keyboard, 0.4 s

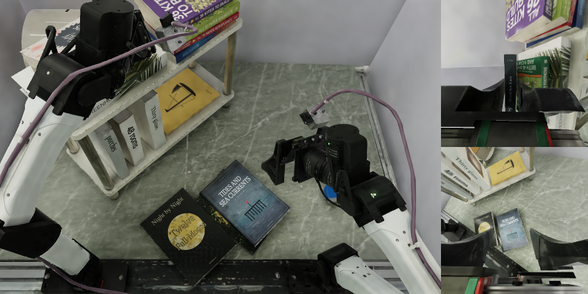R 168 717 402, -52 50 70, 86 25 46, 86. L -193 482 547, -1 32 95, 30 90 -30, 25. Camera 957, 3 86 52, 100 -4 0

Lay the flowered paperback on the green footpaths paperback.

L> a3 r1 w1 k1 j1 z29
